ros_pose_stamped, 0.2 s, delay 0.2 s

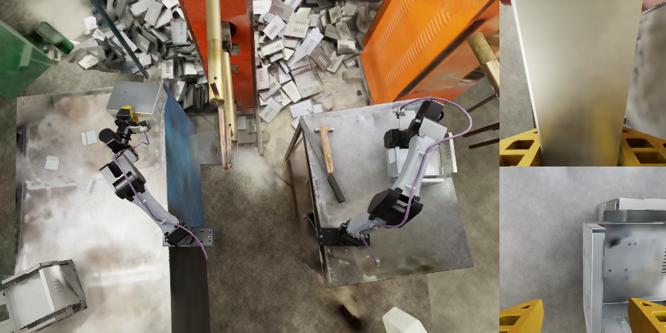R 338 -482 184, 16 -8 -98, 1 -100 8, 56. L 528 567 58, 98 -15 -14, -15 -3 -99, 34. Camera 23 -6 1257, 21 5 -98, 0 -100 -5
right_pose: {position: {x: 0.3381, y: -0.4822, z: 0.1837}, orientation: {x: 0.996, y: 0.006, z: 0.081, w: 0.039}}
right_gripper: {position: 0.0557}
left_pose: {position: {x: 0.5277, y: 0.5672, z: 0.0576}, orientation: {x: -0.508, y: 0.559, z: -0.508, w: 0.414}}
left_gripper: {position: 0.0336}

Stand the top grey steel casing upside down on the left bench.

right_pose: {position: {x: 0.3420, y: -0.4910, z: 0.1796}, orientation: {x: 0.997, y: 0.004, z: 0.082, w: 0.008}}
left_pose: {position: {x: 0.5246, y: 0.5966, z: 0.0659}, orientation: {x: -0.493, y: 0.507, z: -0.501, w: 0.499}}
left_gripper: {position: 0.0000}
